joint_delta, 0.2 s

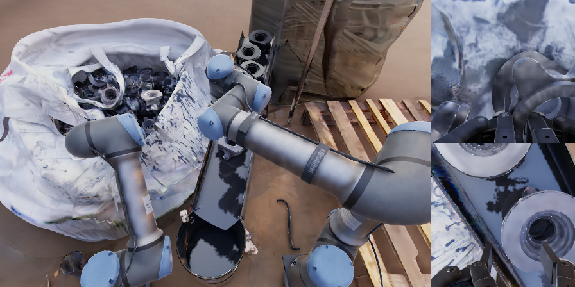R joints -40 -94 -90 -82 80 94, 486 -45 505, 18 -6 -98, -70 -70 -9, 53. L joints -74 -143 -88 -220 -90 -196, 504 348 50, 0 0 -100, 53 -85 0, 11. Camera -123 -14 1148, 63 0 -78, -2 -100 -2

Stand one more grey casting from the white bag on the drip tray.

R500500500500500500501 L500505501495500500489
